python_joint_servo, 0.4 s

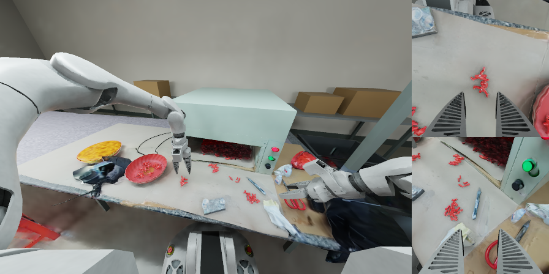R joints -113 -49 48 -138 23 -66 55, 225 -359 98, 46 33 -82, 58 -82 0, 72. L joints -41 24 138 -74 2 -49 -46, 375 157 73, -3 0 -100, 0 100 0, 65. Base. Camera -119 25 594, 87 0 -50, 0 -100 0
right.servo_j([-1.970, -0.861, 0.839, -2.410, 0.393, -1.154, 0.965])
right.gripper.move(0.072)
left.servo_j([-0.708, 0.427, 2.402, -1.286, 0.038, -0.850, -0.807])
left.gripper.move(0.065)
base.move(0.000, 0.000, 0.000)

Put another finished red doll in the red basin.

left.servo_j([-0.640, 0.441, 2.412, -1.326, 0.119, -0.772, -0.743])
left.gripper.move(0.064)
